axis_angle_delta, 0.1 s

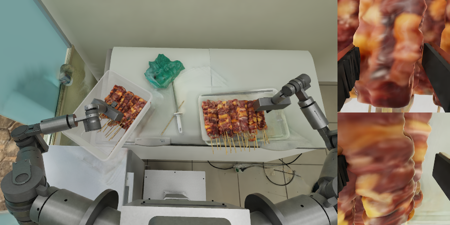R 503 -495 109, 0 1 -100, 10 -100 -1, 65. L 493 369 86, 27 -17 -95, -52 -85 0, 48. Camera 72 42 1310, 32 1 -95, 2 -100 0

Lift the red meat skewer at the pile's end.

right position: 0.2 -1.2 0.0; rotation: 0.24 0.04 0.97 0.1; gripper: 6.5
left position: 0.0 0.1 -0.2; rotation: 0.85 0.45 -0.26 0.1; gripper: 4.0
